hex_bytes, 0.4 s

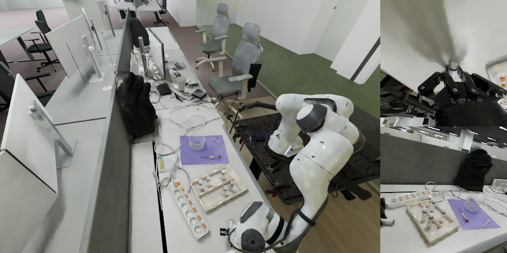R 197 915 241, 4 95 32, -99 0 12, 35. Camera 931, 0 68 73, 100 1 0

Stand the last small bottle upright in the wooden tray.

7FB7FA8088008008009AF
